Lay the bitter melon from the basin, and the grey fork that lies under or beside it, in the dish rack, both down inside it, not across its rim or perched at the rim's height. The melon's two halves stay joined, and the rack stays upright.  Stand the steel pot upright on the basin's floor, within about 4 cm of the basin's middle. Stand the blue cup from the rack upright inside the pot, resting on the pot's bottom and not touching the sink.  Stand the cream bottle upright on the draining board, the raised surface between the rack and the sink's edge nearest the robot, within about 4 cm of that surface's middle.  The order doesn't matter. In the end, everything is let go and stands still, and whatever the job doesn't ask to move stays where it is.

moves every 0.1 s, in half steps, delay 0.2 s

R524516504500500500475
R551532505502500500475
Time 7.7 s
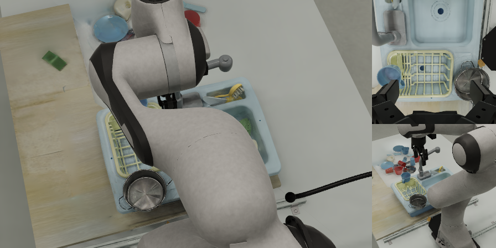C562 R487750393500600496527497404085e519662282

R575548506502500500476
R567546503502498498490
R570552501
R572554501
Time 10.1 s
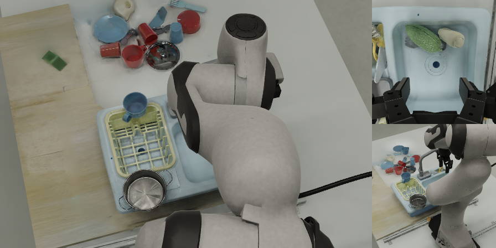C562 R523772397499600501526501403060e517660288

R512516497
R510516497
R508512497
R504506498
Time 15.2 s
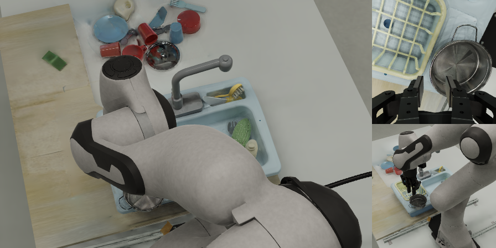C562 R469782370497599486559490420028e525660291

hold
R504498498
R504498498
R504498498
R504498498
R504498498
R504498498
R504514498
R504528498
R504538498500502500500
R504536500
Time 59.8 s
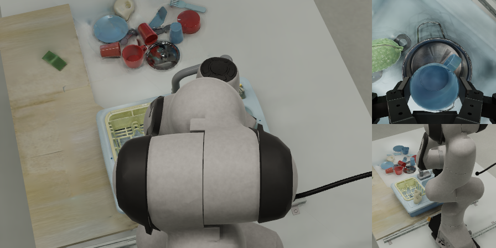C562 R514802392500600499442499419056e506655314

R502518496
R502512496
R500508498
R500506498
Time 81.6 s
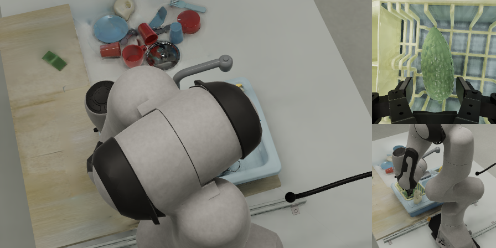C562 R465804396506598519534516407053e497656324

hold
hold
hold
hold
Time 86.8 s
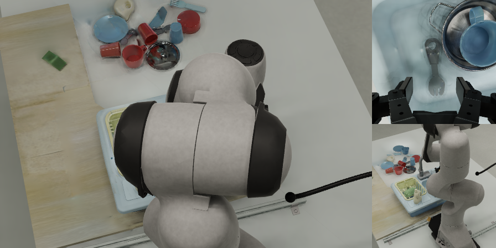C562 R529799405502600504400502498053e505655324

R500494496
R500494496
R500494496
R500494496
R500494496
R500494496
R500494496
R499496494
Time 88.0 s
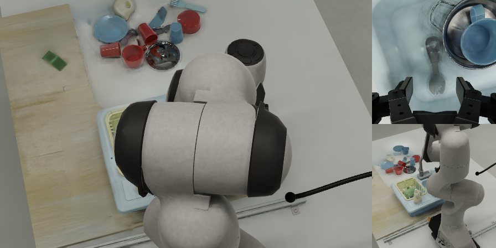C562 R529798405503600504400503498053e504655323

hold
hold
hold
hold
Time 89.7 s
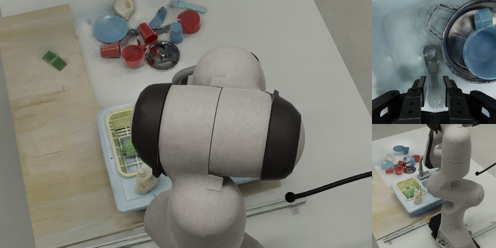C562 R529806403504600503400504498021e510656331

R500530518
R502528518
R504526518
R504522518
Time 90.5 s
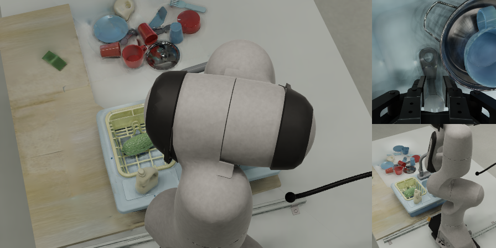C562 R528810403504600503400505498021e514657335

R506516516
R503516510
R500512504
R498506500
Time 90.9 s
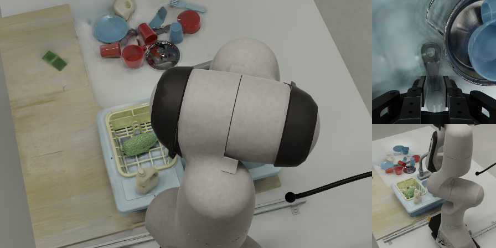C562 R529811405502600504400502499021e516658337

hold
R500500500
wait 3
R500500500500500500479
R500500500500500500479
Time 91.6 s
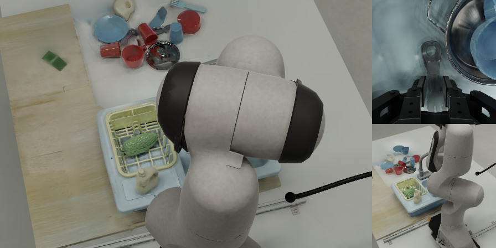C562 R529812405502600504400502499021e517658338

R500500500500500500479
R502500498500500500490
R502500498500500500490
R502500498500500500490
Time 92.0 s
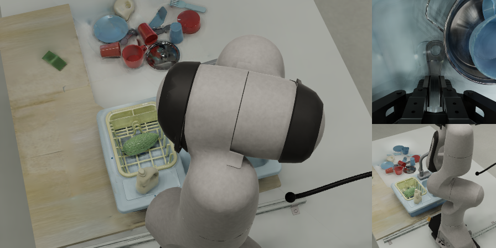C562 R529812405502600504400502499010e517658338

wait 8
R500458496498494500490
R499416494496486500490
R497380492494470499490
R491350493493458493490
R472352483493450491490
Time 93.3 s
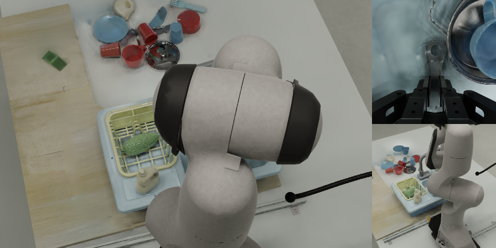C562 R530808405498600502400498494010e513657333

R453366471493448493490
R437402458494446497490
R431432453494446501490
R424458443492446503490
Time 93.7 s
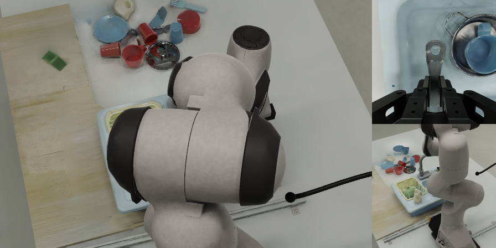C562 R529790404502600497405501469010e501655318

R417476436490446505490
R411484433490446505490
R405486433492446505490
R399484436492448505490
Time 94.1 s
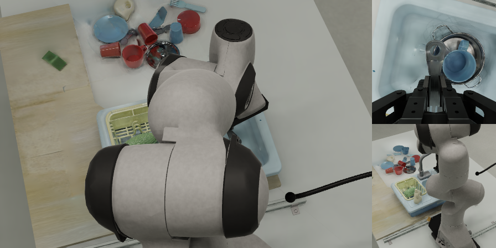C562 R519787398502600492417497444010e496656308

R395482440492448505490
R421482454496462502490
R418482460496464502490
R412482463496466504490
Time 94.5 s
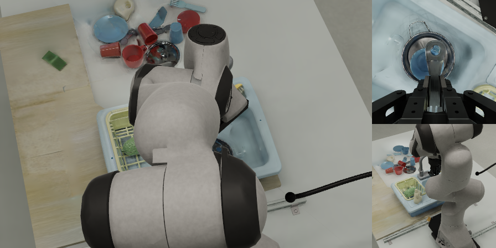C562 R506786392502599487435491424010e496657302

R410484465496466504490
R398480470495464507490
R393478475495460507490
R401476480495464507490
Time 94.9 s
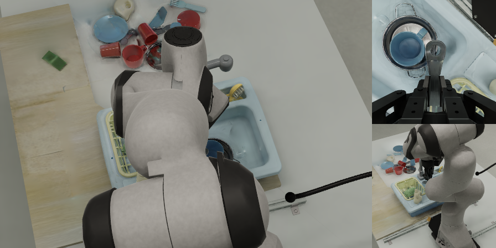C562 R497787389503599485447489416010e497657300

R408480483493460507490
R416486484489456509490
R434492485489466507490
R436500484487464509490
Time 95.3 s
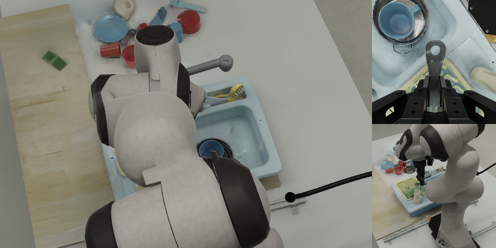C562 R485784388504599484467486407010e498657300

R440504484487462511490
R446502485489466509490
R450504485489466509490
R454504485489466509490
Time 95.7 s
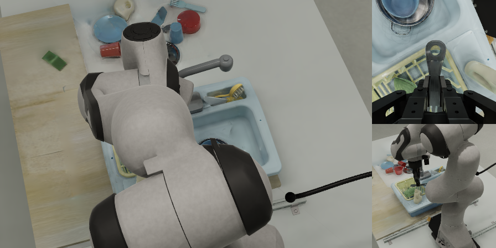C562 R481785388503598480482481403010e499656304

R458504484489466507490
R464502486490474505490
R468504485492474505490
R473504487492472505490
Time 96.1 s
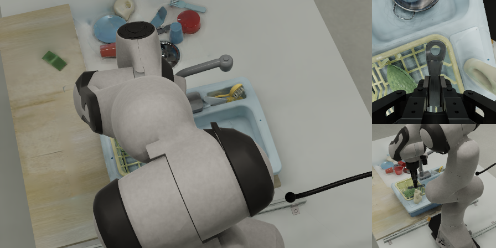C562 R477788388502597477498477403010e499655309

R476508486492468505490
R479506488492472505490
R481502490494480503490
R481498492496486500490
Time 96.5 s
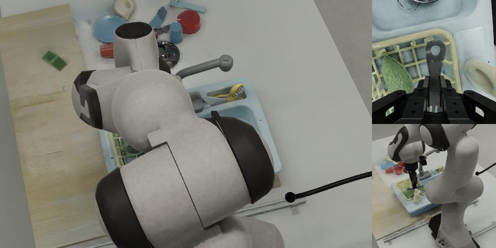C562 R476790387502597474510474404010e500655312

R483494494498490498490
R485492493500492498490
R485490493500494498490
R485490491500494498490
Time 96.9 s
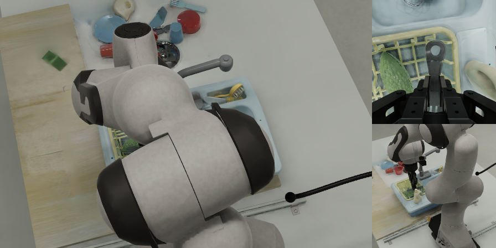C562 R475790387502596473513473405010e500655314

R487490491
R493492493
R499492494
R504494496
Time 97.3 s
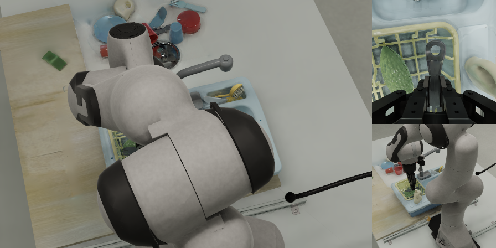C562 R473790386503596473516473405010e500655314

R506494497
R506496499
R504496500
R502496500
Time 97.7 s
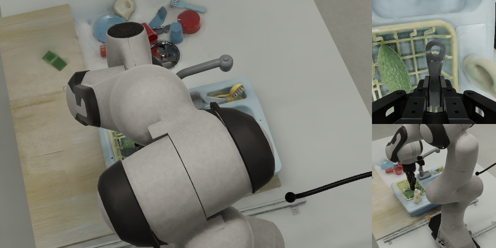C562 R473789386503596472516472405010e500655314

hold
hold
hold
hold
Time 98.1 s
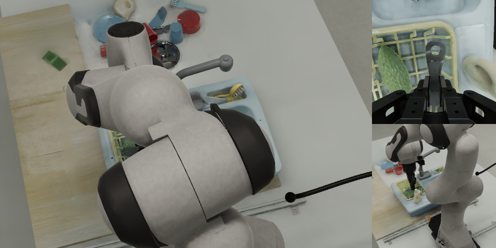C562 R473789386503596473515472405010e500655313

R502502496
R502504496
R502504496
R500504498
R500530498500500502490
R500552498500500504490
R500566500503500506490
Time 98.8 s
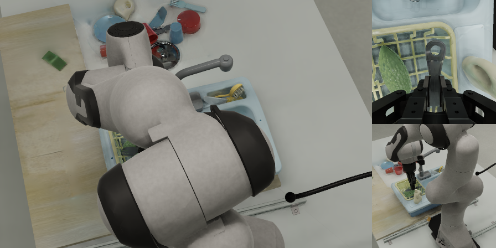C562 R474789386504596473515473405010e500655314

R496560500501500506490
R494558503499500506490
R491552507499498508490
R491550509499498508490
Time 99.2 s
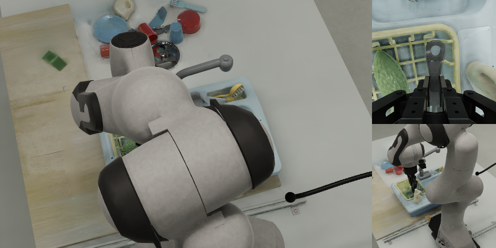C562 R475796385503597474515474405010e500655317

R493546509499498506490
R493542509499498506490
R495540509499498506490
R497538508499498506490
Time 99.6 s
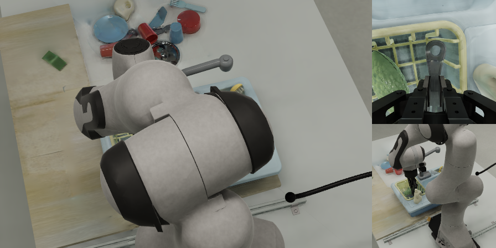C562 R474800385502597474515474405010e500655321

R497538508499498506490
R499534508
R499528510
R501522510
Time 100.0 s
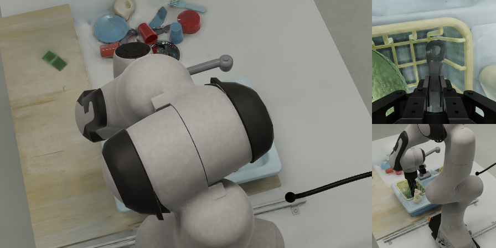C562 R473803384501596474515474405010e500656325

R501518510
R501516512
R499516512
R499516510
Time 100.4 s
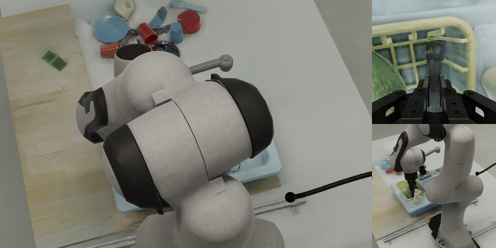C562 R473804385500596474515474405010e501656327

R499512506
R496508504
R494500505
R494496505
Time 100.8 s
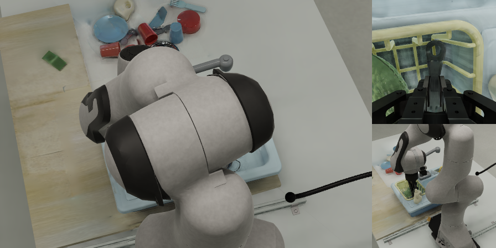C562 R474806385499596473516474405010e501656329

R496494504
R498494502
R500496498
R502498496
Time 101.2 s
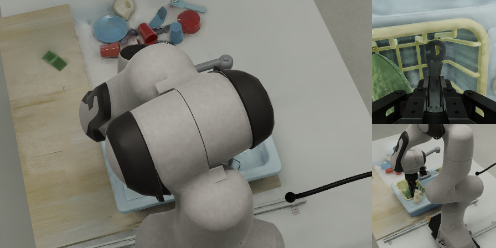C562 R473806386499596474517474405010e501656330

R502498496
R502498496
R502498496
R502498496
R502498496
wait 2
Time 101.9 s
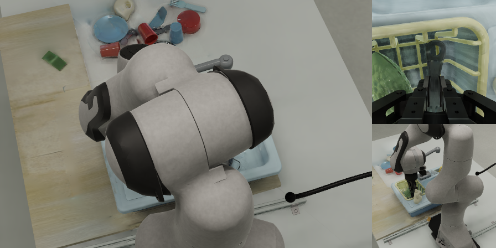C562 R473806386499596473517474405010e501656330

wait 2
R502498500502502500514
R502498500502502500506
R502498500502502500506
hold
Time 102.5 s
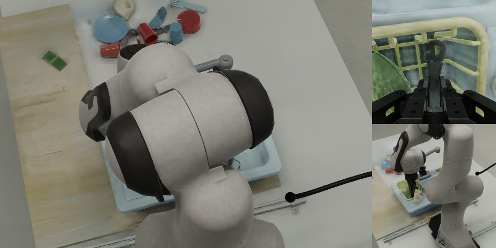C562 R473806386499596473517474405017e501656330

hold
hold
hold
hold
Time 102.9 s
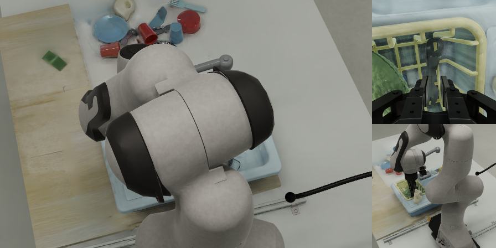C562 R473806386499596473517474405016e501656330

hold
hold
hold
R498460502
